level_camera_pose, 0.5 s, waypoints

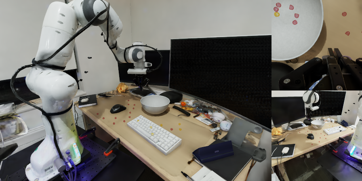R 32 358 1014, 4 100 0, -93 3 37, 8. Camera 503, -1 34 94, 100 4 0
R508589503504600500407503537008

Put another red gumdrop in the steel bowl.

R526608484500600500406500535000
